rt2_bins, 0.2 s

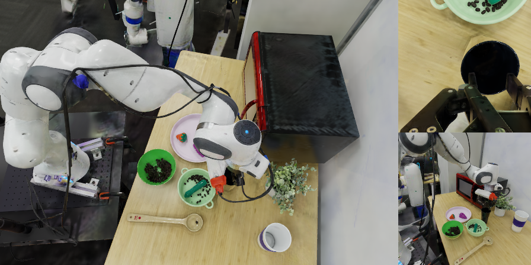R 643 -115 153, 2 1 -100, -10 100 1, 42. Camera 491 -404 1056, 4 46 -89, 100 -7 1

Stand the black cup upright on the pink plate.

0 129 128 127 129 128 128 14
